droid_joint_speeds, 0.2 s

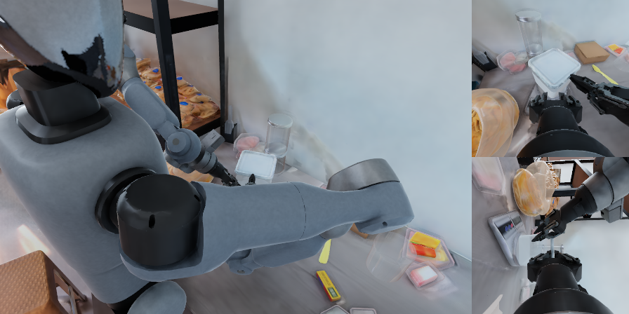R joints -158 -61 62 113 23 -37 76, 456 8 157, 81 59 -1, 3 -1 100, 9. L joints 150 50 -89 -125 -121 -6 -63, 446 64 95, 60 -14 -79, -23 -97 0, 38. Camera -121 -455 787, 59 55 -60, 69 -72 1

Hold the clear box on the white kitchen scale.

[0.18, 0.25, -0.26, 0.00, -0.21, 0.21, 0.05, 1.00, 0.01, 0.01, 0.01, 0.00, 0.00, 0.00, -0.01, 0.64]
